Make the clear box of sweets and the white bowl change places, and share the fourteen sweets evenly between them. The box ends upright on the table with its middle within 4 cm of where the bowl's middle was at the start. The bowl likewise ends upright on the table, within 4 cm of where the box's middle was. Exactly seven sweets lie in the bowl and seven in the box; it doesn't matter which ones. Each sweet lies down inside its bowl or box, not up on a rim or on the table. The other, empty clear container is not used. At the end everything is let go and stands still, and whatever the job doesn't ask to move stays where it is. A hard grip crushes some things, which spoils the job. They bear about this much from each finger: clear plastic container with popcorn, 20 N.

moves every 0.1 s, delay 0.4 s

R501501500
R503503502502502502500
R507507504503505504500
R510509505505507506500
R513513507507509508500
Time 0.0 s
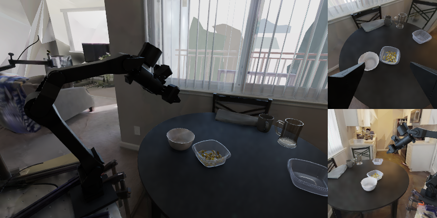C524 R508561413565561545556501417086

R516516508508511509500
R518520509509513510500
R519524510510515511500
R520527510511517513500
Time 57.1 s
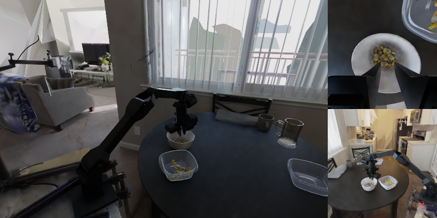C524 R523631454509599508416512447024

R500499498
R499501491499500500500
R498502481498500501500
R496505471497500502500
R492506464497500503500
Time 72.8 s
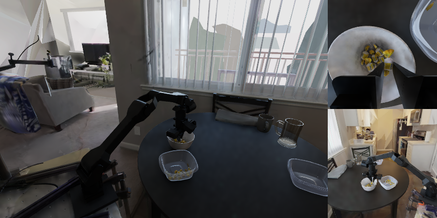C524 R520642453503600502439504421013

hold
hold
R500499500500500500514
R501498499500500500511
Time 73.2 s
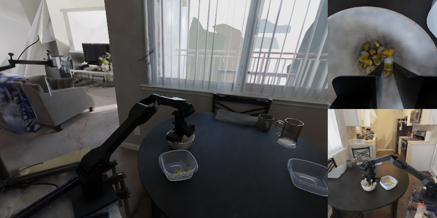C524 R520646455504600502438504421013

R496488496500500501511
R493478492499500501500
R489470487
R486468484500500500500
R485473483506500496505
R485479483512500492505
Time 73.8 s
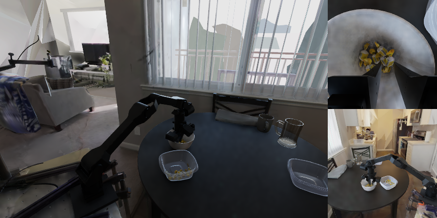C524 R519643455503600502438504421023

R486484482514500489500
R485484482514500489500
R486484484513500490500
R487485485512500490500
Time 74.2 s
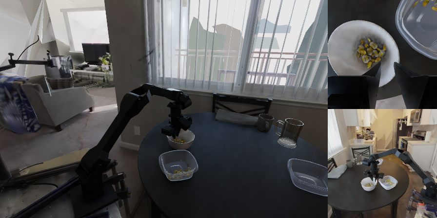C524 R514631449507600507439509422026

R492492490507500495500
R497498497503500498500
hold
hold
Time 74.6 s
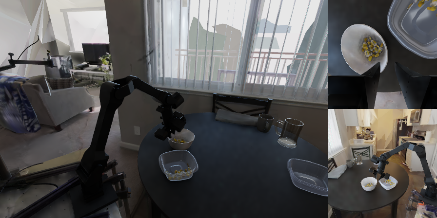C524 R508625442521594525442533426027

hold
hold
R500505502500502500500
R501510504500503501500
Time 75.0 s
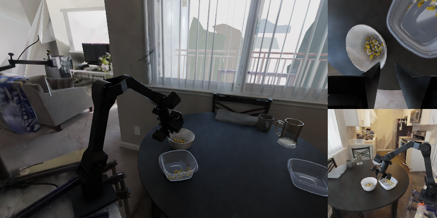C524 R507624441524592530443539427027

R501514506500504501500
R501515507500504500500
R500509504500503500500
R501510503
R503511504500502500500
